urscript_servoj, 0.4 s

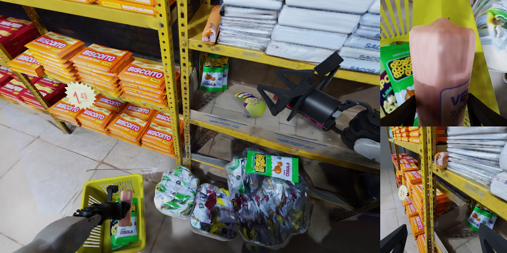R joints -75 -79 90 133 -78 7 -13, 525 -138 885, 75 66 -3, 66 -75 0, 75. L joints -6 55 -41 -83 70 21 -1, 387 369 251, 40 -29 -87, -10 -96 27, 54. Torso joints -593. Base. Camera 164 59 1182, 60 0 -80, 0 -100 0
servoj([-1.3070, -1.3837, 1.5689, 2.3172, -1.3644, 0.1211, -0.2255]) # right
rq_move(42) # right
servoj([-0.0967, 0.9602, -0.7093, -1.4512, 1.2271, 0.3609, -0.0121]) # left
rq_move(102) # left
set_torso([-0.593])
set_base([0.000, 0.000, 0.0000])

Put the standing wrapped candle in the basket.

rq_move(39) # right
servoj([-0.0281, 0.8696, -0.7365, -1.3019, 1.2478, 0.4560, -0.0349]) # left
rq_move(134) # left
set_base([0.000, 0.000, -0.0004])
